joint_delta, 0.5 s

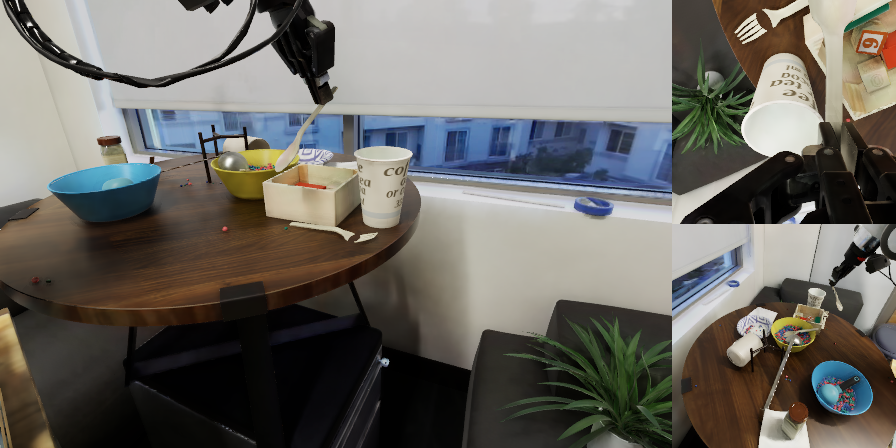R joints -4 -20 -7 -141 -6 145 6, 517 -104 204, 38 -10 -92, 22 98 -1, 9. Camera 161 -481 246, 64 64 -42, 70 -71 -2

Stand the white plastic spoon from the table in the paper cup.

R463554496500467775526491
